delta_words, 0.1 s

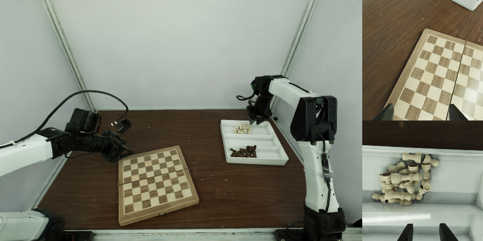R 364 555 665, 3 99 16, 100 -3 -1, 32. L -213 494 444, 59 67 44, 61 -2 -79, 60. Camera 656, 0 63 78, 100 1 0

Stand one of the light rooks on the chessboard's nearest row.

R right 2 down 8 away 18 tipaway 1 ccw 1 tipleft 1 close 1 L right 0 tipaway 0 close 1
